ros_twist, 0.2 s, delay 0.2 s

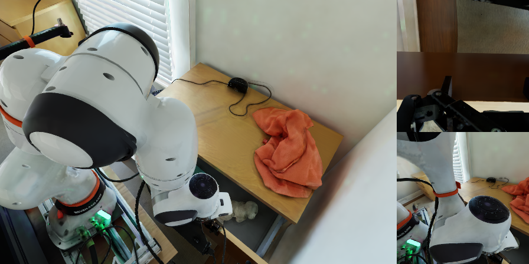R 243 -275 -65, 1 0 -100, -15 99 0, 85. Camera 72 -433 807, 40 43 -80, 74 -67 1

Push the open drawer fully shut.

twist: {linear: {x: 0.104, y: 0.014, z: -0.002}, angular: {x: 0.04, y: -0.18, z: 0.03}}
gripper: {position: 0.084}
